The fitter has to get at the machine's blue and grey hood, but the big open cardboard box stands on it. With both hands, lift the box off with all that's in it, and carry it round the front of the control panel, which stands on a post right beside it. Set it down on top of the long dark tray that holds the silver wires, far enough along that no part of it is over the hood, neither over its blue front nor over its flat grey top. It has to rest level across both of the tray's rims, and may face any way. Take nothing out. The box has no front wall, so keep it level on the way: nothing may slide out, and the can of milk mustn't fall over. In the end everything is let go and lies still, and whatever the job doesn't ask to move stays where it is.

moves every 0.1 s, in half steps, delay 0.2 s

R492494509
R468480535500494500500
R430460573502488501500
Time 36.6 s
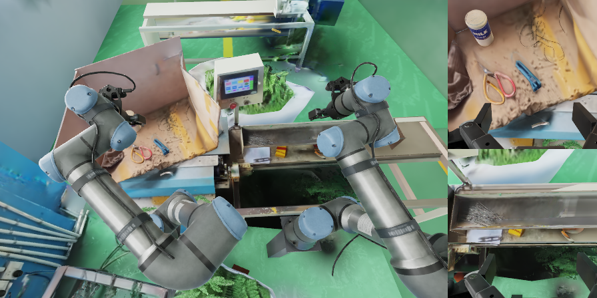C556 R595662399500589545600498504088 L399662391500589545600497507088

R387446608502482501500
R343440636503478502500
R304442652503476502500
R268450659503474502500
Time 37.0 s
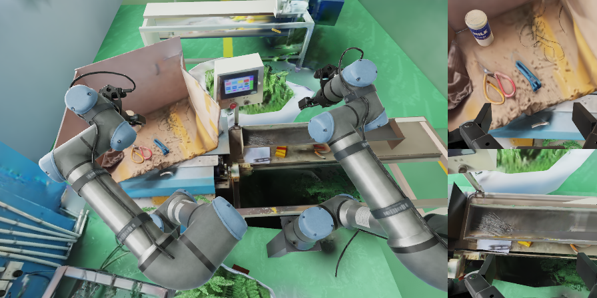C556 R581655413496589546599498512088 L399662391500589545600497507088

R234466654503472502500
R320484597502480501500
R310500582502480501500
R284510574502480501500
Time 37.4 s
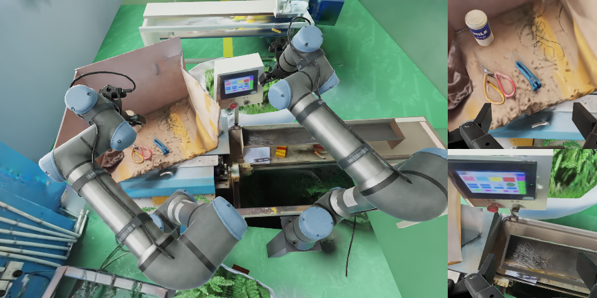C556 R540647440488588546596499528088 L399662391500589545600497507088

R303510566502482501500
R314522547502484501500
R313530536501484503500
R261540535502478504500
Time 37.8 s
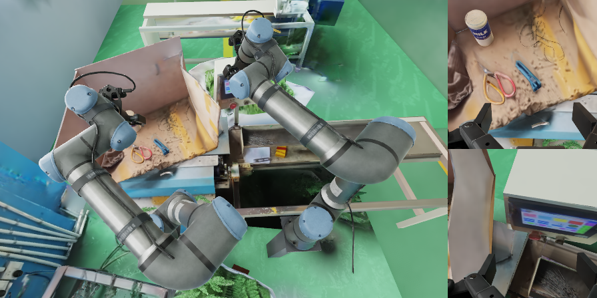C556 R506649452482587545592499539088 L399662391500589545600497507088

R319540518501484503500
R385526508502490501500
R450514503
R486504501
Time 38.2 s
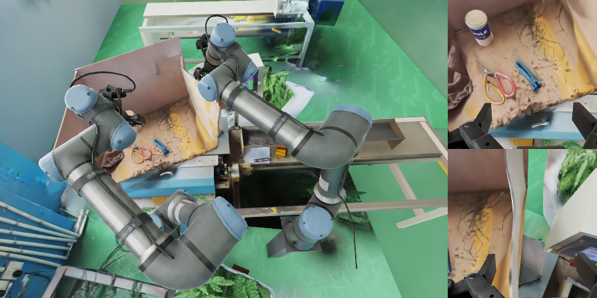C556 R472655456476587544587500549088 L399662391500589545600497507088

hold
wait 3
L486490508
L450466531
L397432563502502501500
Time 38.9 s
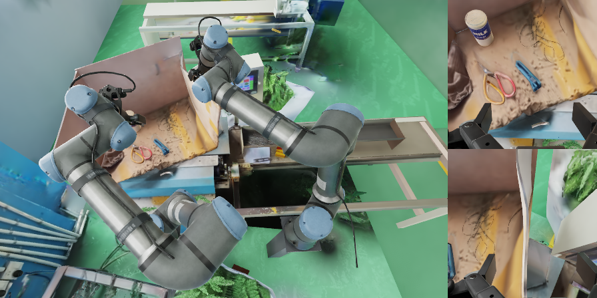C556 R468655457475586544587500549088 L399662391500589545600497507088

L342412589
L298410603502502504500
L269422605502502504500
L258444596504502505500
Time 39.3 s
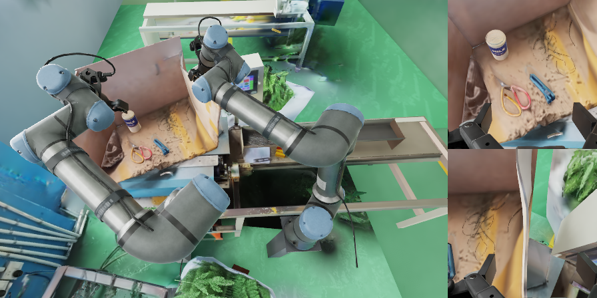C556 R468656457475586544587500549088 L374648405500589546600497506088

L272466579
L309486559503502502500
L376496535
L443502515
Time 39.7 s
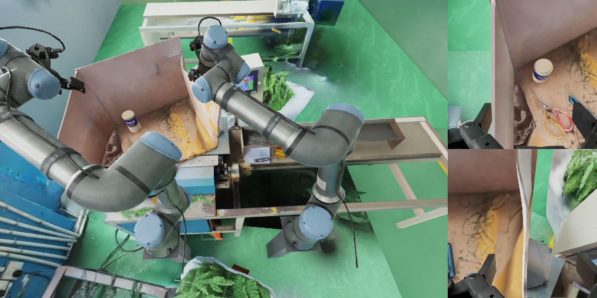C556 R468656457475586544587500549088 L334640420498588548600500505088

L486500504
hold
hold
hold
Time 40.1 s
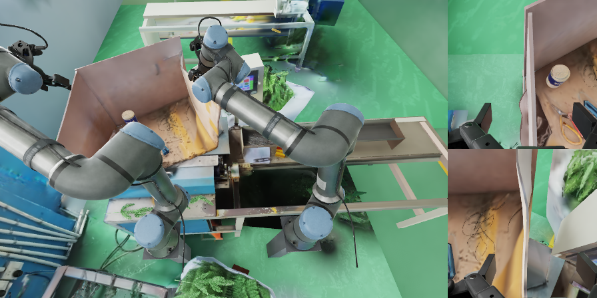C556 R468656457475586544587500549088 L327640422498587548600500504088

hold
R497510505 L499512506
R494520510 L498522511
R493528517 L497530517
R493528517 L497530517
R496520511 L498522511
R495520509 L498524511
R494522510 L498526511
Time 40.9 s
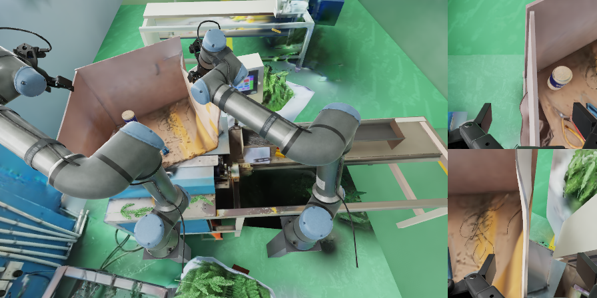C556 R467660459475586544587500549088 L326644425498587549600500504088

R492528514 L497532517
R494528515 L498530515
R496518511 L500522512
R497518510498500499485 L499520509500500500474
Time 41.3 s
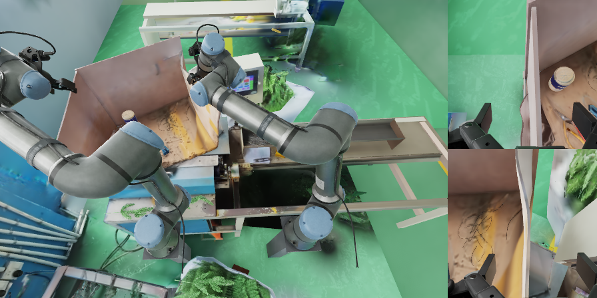C556 R465665461475586544587500549088 L326649427498587549600500504088

R495516509498500499485 L498520511500500500474
R494518510500500500486 L497524512500500500475
R494516510 L500522512500500500492
R496516511 L499520509
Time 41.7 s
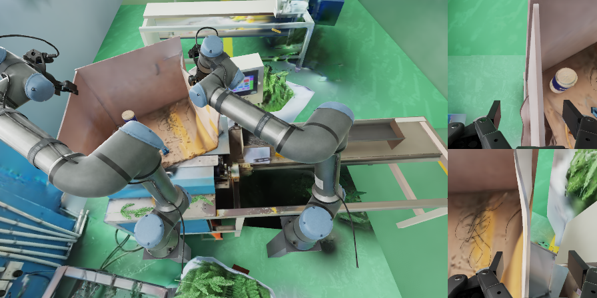C556 R464669463476587543587500549073 L325652429498587549600500504062

R497516510 L499518509
R498512508 L499516506
R497510505500500500485 L500516504498500499475
R499510506500500500485 L500514504498500499475
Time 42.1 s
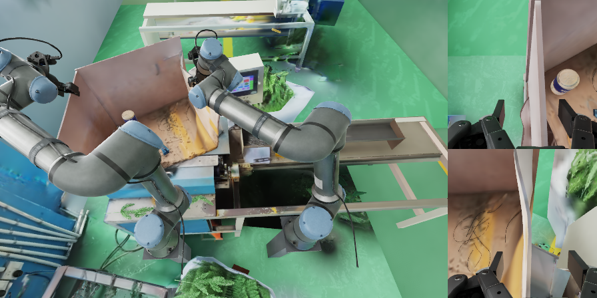C556 R464671465476587544587500549073 L325655431498587549600500504062

R497510505498500499487 L500514507498500499476
R499510506 L500512507500500500492
R497508505 L500512504
R500506504 L500510504
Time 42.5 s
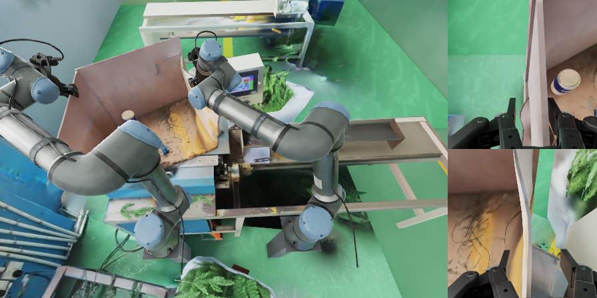C556 R463673465476587543587500549058 L325657432498587548600500504037

R498504503 L500508504
R498504503 L500508504
R498504503 L501508503
R498504503 L501508503
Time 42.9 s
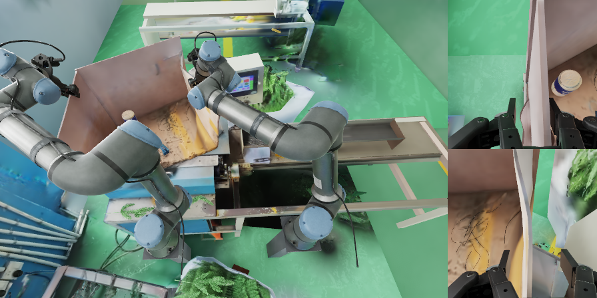C556 R463674466476587543587500549058 L325658432498587549600500504037

R500502504 L501508503
R500502504 L499508502
R500504504 L501510503
R498502503 L501508503
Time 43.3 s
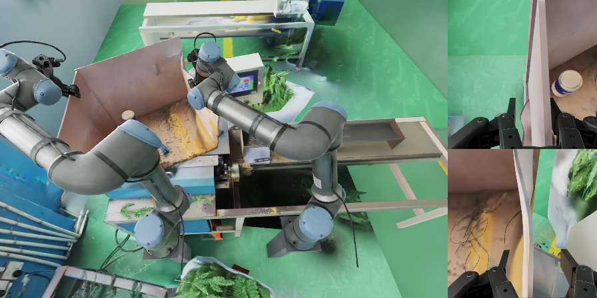C556 R462675467476587543587500549058 L325659433498587549600500504037

R498502503 L501508503
R499502502 L499508502
R498502503 L499508502
R498502503 L501508503
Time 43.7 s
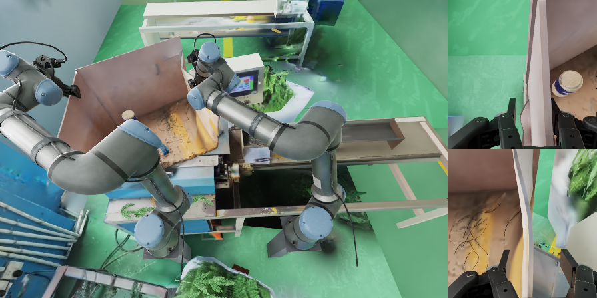C556 R462676467476587543587500549058 L325660433498587549600500504037

R501504503 L501506503
R501500503501500503460 L501506503500500500464
R502498501501500503460 L500504500500500500464
R500498500500500500460 L500504500500500500466
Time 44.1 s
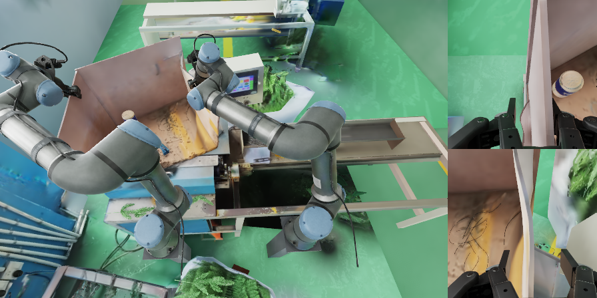C556 R462677467476587543587500549057 L325661434498587549600500504036

R503494499500500500461 L500502500500500500481
R505496503501500498464 L495502497499498502494
R506496506502500501464 L496502495499498502494
R507496504500500500464 L496502495499498502494
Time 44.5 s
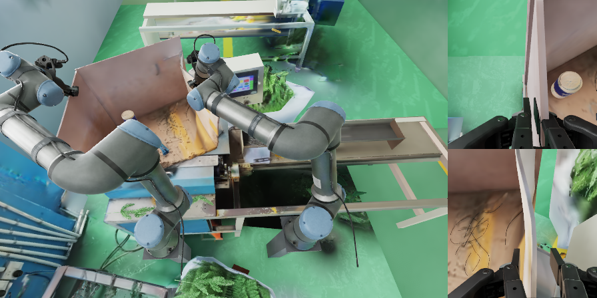C556 R461677467475587543587501549036 L326661434499587549600499504007

R507496504 L498502496
R506496501 L497502498
R505496503 L497502498
R507496504 L497502498
